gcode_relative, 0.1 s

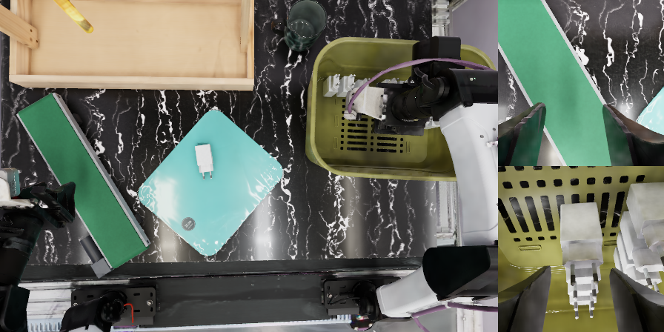R 431 -373 102, 6 -9 -99, 100 -7 7, 51. L 290 354 169, 81 0 -59, 0 -100 0, 51. Camera 313 0 741, 1 -4 -100, -2 -100 4

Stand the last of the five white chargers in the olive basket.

T1 G91 G1 X-0.6 Y6.0 Z13.7 A0.6 B-2.7 C-0.8 S51.9
T2 G91 G1 X0.0 Y0.0 Z0.0 A0.0 B0.0 C0.0 S50.7
